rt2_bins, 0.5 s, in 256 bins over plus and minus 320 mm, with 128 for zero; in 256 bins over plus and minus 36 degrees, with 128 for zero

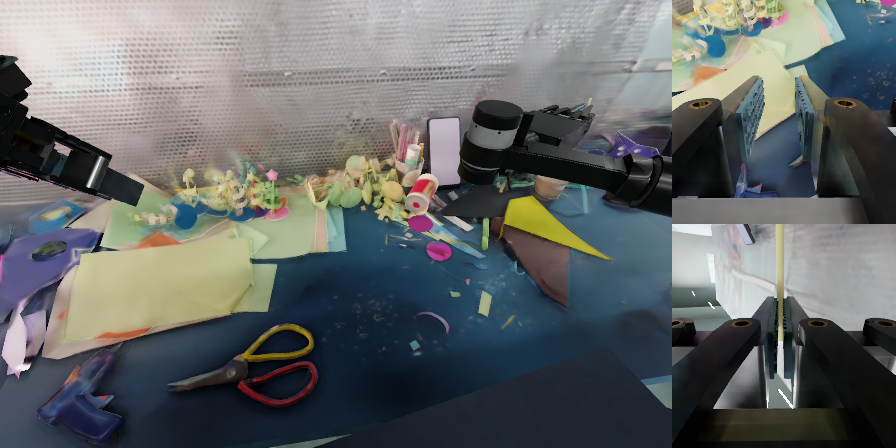R 559 -659 206, 36 -93 0, 93 36 -7, 3. L 410 120 284, 47 -33 -82, -57 -82 0, 21. Base. Head -16 42. Camera 104 -15 466, 71 -21 -67, -28 -96 0

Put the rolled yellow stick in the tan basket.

0 127 128 117 128 128 128 252 128 128 128 128 128 128 185 128 128 128 128 128
